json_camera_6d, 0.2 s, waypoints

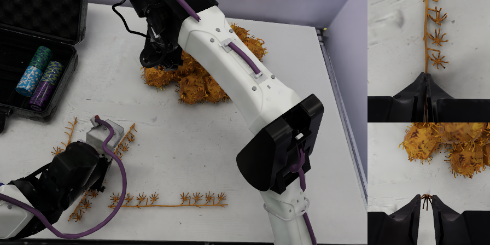R -48 -134 698, -6 -6 100, 98 18 7, 17. L -179 91 724, 28 -35 89, 89 45 -11, 3. Camera 717, 13 -47 -87
{"right": {"position": [-0.048, -0.134, 0.698], "rotation": [0.183, -0.982, -0.049, 0.981, 0.180, 0.067], "gripper": 0.017}, "left": {"position": [-0.179, 0.091, 0.724], "rotation": [0.368, -0.821, -0.435, 0.885, 0.453, -0.106], "gripper": 0.003}}

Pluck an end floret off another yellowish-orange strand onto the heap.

{"right": {"position": [0.011, -0.217, 0.690], "rotation": [0.149, -0.929, -0.338, 0.988, 0.123, 0.098], "gripper": 0.001}, "left": {"position": [-0.178, 0.087, 0.722], "rotation": [0.359, -0.815, -0.455, 0.890, 0.446, -0.097], "gripper": 0.000}}
